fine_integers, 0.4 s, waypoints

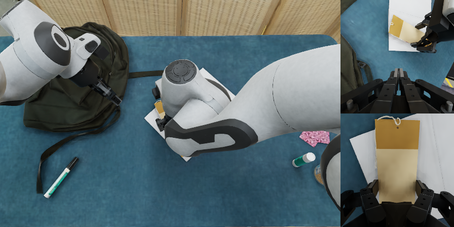R 429 -3 31, -1 0 -100, 50 -87 0, 64. L 449 183 157, -17 -50 -85, -59 -64 50, 1. Camera 131 3 834, 39 2 -92, 6 -100 0
42853,-302,3093,-30313,-8104,69,6416,44876,18325,15704,24295,-8671,71,127

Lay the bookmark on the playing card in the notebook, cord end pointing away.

42993,-245,1947,-30316,-8123,3,5114,44906,18325,15745,24298,-8668,71,36
